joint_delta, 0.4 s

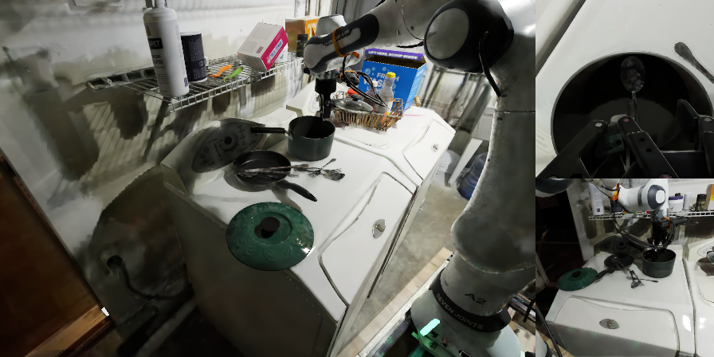R joints -15 20 -1 -94 -7 116 -63, 629 -206 143, -3 -11 -99, -78 62 -5, 39. Camera 18 532 547, 64 -49 -59, -60 -80 2

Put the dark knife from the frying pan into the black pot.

R483309545214738639364499
